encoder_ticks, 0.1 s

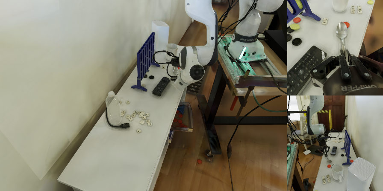R joints 18 46 13 -129 -68 123 0, 354 86 21, 8 -71 -71, -100 -10 -1, 12. Camera 566 1070 825, 1 -72 -69, -100 0 -1
2255,2576,2199,577,1274,3447,2049,12

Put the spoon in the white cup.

2166,2434,2229,494,1342,3511,1972,0
